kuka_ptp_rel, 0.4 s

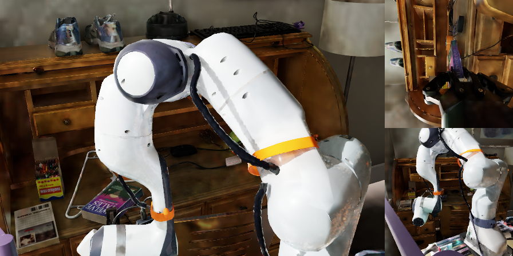R joints 19 49 16 -131 -126 87 81, 544 138 38, 91 -41 -10, -10 2 -99, 30. Camera -272 450 715, 73 -53 -43, -58 -81 0

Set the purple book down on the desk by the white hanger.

PTP_REL {A1 0.23, A2 2.89, A3 -0.25, A4 1.85, A5 -0.52, A6 -1.02, A7 0.73}
GRIP(0.2)
